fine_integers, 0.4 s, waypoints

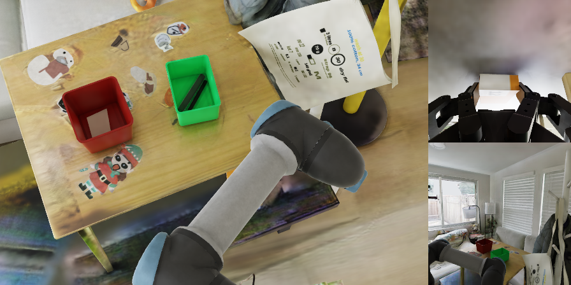R 523 -221 23, 2 76 -65, -100 5 3, 51. Camera -111 68 1744, 40 -10 -91, -25 -97 0
52336,-22054,2301,-16506,17669,7934,5128

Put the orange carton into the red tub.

52298,-22393,3429,-16506,17669,7949,3041
